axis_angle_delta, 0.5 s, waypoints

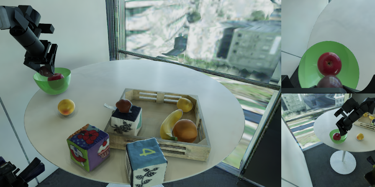R 486 281 114, 51 31 -80, 51 -86 -1, 51. Camera 156 -405 402, 72 47 -50, 56 -83 3

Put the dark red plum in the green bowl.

position: -0.1 0.0 -2.6; rotation: -0.61 0.79 0.00 3.1; gripper: 3.9
